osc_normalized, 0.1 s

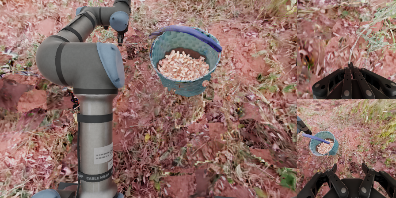R 373 -360 485, 51 2 -86, 2 -100 -1, 88. L 834 258 74, 1 22 -98, 100 8 3, 5. Camera 75 6 813, 47 6 -88, 8 -100 -3

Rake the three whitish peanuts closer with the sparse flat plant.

[0.000, 0.000, 0.000, 0.000, 0.000, 0.000, -1.00, -0.038, 0.000, 0.004, -0.003, 0.004, -0.014, 1.00]
